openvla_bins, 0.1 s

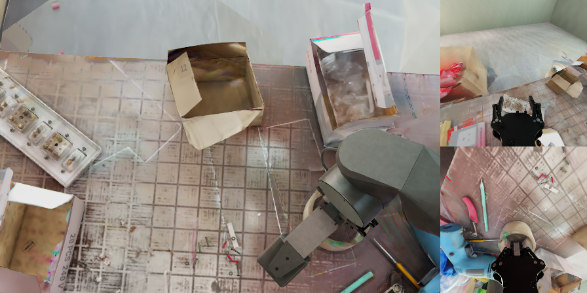R 174 93 922, 10 24 97, -64 -73 25, 13. L -326 -105 809, 30 -56 77, 94 32 -13, 70. Camera 949, 0 -31 -95

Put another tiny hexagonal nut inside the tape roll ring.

120 127 120 127 128 131 72 128 128 128 128 128 128 255
